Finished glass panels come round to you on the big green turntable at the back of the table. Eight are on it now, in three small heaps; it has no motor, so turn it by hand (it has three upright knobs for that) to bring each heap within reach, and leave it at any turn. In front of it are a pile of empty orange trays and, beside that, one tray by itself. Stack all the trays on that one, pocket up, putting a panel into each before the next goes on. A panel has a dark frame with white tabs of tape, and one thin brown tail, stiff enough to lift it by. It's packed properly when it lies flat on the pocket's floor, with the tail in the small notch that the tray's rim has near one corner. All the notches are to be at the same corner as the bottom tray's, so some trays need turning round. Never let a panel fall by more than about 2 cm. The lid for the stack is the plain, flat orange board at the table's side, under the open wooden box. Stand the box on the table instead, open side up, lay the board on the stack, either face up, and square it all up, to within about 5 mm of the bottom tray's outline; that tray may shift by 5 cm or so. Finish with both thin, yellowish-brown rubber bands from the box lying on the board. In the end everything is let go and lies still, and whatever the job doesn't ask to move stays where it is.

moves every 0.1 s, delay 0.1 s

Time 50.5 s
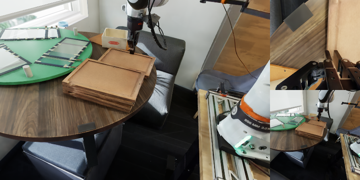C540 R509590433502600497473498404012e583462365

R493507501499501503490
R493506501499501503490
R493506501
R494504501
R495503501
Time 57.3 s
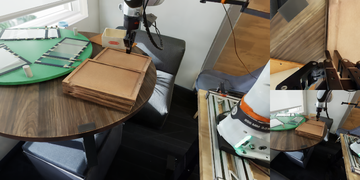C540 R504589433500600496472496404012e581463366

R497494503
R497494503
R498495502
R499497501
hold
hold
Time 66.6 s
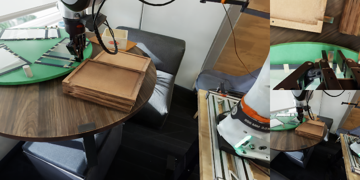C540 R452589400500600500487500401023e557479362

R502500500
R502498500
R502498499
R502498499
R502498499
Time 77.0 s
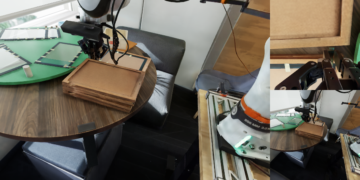C540 R469590399501600500404501529022e565470354

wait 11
R499493501
R499486501
R499469500
R500453500
R508450496501489500500
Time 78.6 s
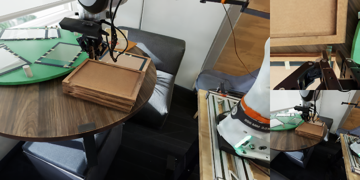C540 R468585399502600499404502529022e567468354

R515453492501478500500
R524469487501464500500
R530484483501455500500
R536496480501450500500
R538500480502448500500
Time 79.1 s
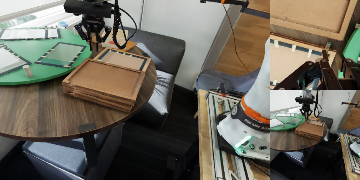C540 R473573394502600498402502481022e575463352

R538500480502447502500
R536499481502447503500
R536498481502446503500
R535498482503446504500
R534498482503447504500
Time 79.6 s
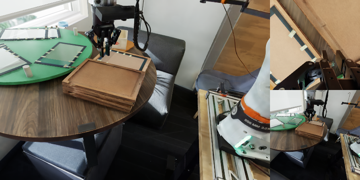C540 R483573388503600497430500429022e583458350

R533498483503449504500
R528498487503459504500
R522498491503469504500
R515498496503481503500
R509499499503489503500
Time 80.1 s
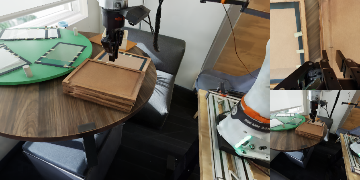C540 R492573382503600497472498404022e591455348

R505500502504494503500
R503500503504496503500
R503500503504497503500
R503500503504498503500
R503500502503499503500
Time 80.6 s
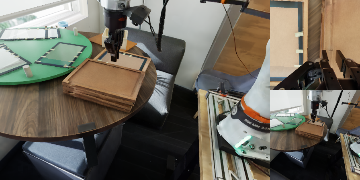C540 R492573383502600499476499403022e592454347

R503499500
R502499500
hold
hold
hold
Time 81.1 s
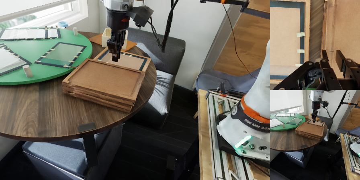C540 R493572383500600500477500403022e594454347

hold
hold
hold
hold
hold
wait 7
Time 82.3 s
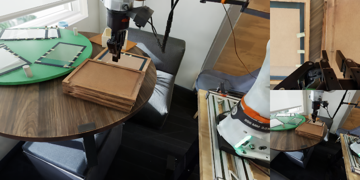C540 R493573383500600500476500403022e594454347

R498499500
R498499500
R498499500
hold
hold
hold
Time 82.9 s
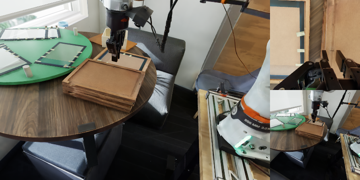C540 R492573383500600501476500403022e594454347

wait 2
R501504500
R501509500
R501513500
R501514500
R501514500
R502513500
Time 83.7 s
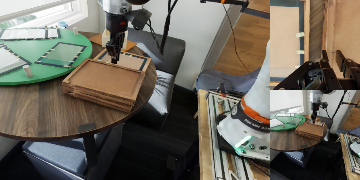C540 R492576383501600500476501403022e592455348

R502509499
R503509499
R503509499
R503507499
R504506498
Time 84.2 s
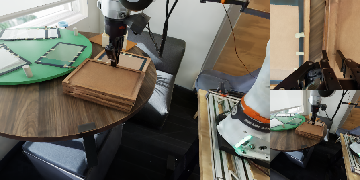C540 R492579383501600501476501403022e590455348

R504504498
R504502498
R504501498
R504501498
R504501498
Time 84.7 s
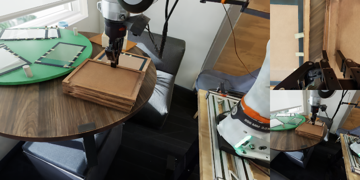C540 R492580383501600501476501403022e589455348

R504500498
R503499499
R503499499
R503499499
R503499499
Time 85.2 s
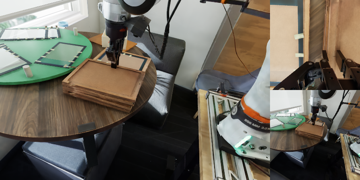C540 R492580383500600501476501403022e590455348

R502499499
hold
hold
hold
hold
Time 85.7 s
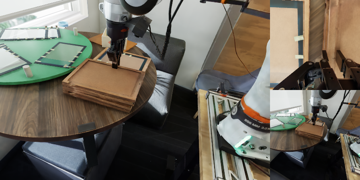C540 R493580383500600501476501403022e591455348

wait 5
R499499500499500499478
R499499500499500499478
R499499501499500499480
R499499501500500499488
R499499501500500499488
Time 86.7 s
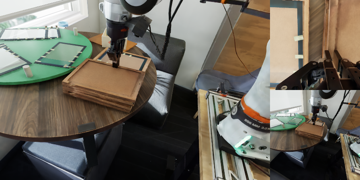C540 R493580383500600500476500403012e591455348

R499499501500500499488
hold
hold
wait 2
R498493501
R498485501
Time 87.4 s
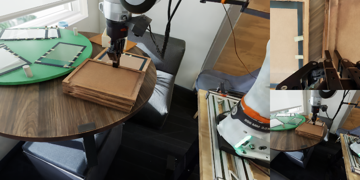C540 R493580383501600500476500403012e591455348

R501478512
R503472522500500501490
R509475541499500502490
R514480555499501503490
R517486563498501503490
